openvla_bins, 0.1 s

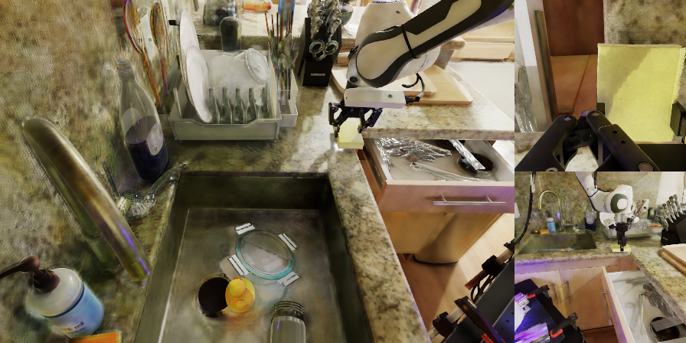R 261 -108 841, -3 72 69, -100 -5 1, 59. Camera 512, 2 -73 -68

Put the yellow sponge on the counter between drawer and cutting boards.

128 128 128 128 128 128 53
